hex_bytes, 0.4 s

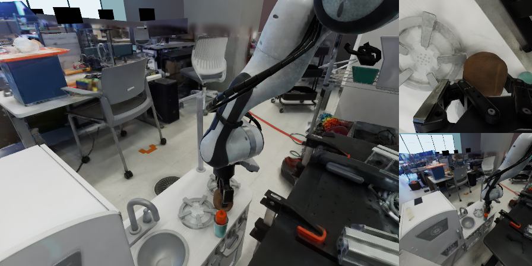R 84 593 549, 0 99 -12, 15 -12 -98, 59. Camera 631, 0 49 87, 100 0 0

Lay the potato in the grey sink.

70D87F5FE8197CD860CAC
